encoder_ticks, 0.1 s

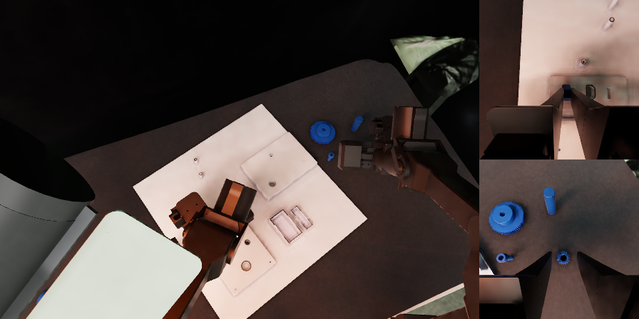R joints -24 98 54 -14 0 0, 367 -411 49, 48 -21 -85, -40 -92 0, 32. L joints -44 115 78 -39 -22 -57, 345 8 42, 42 12 -90, 28 -96 0, 7. Camera 151 -6 778, 39 -14 -91, -36 -93 -1
1780,3165,2662,1890,2049,2049,32,1550,3354,2935,1599,1794,1395,7

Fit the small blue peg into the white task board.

1780,3165,2662,1890,2049,2049,32,1551,3354,2931,1603,1796,1396,0
